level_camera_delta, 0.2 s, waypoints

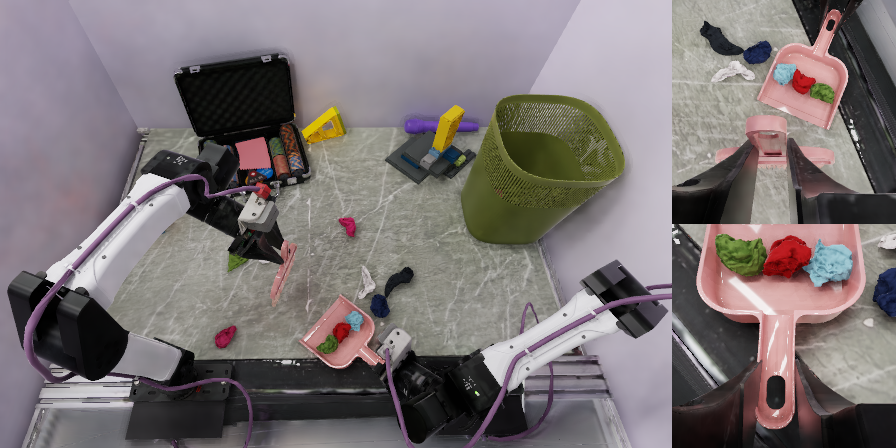R 103 802 152, -64 52 56, 65 0 76, 26. L -86 618 310, 85 44 -28, -31 0 -95, 22. Camera 858, 2 86 52, 100 -2 0

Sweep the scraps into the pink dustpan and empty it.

R500500500500500500474 L494502499502499504478
